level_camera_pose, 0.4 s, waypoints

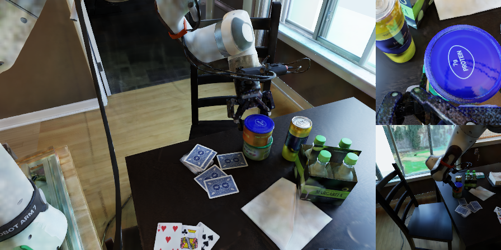R 185 529 586, 16 81 -56, -95 -3 -32, 87. Camera 623, -3 66 76, 100 4 0
R546632397516581444405497468087

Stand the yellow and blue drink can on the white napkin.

R547618405518586452407499464088
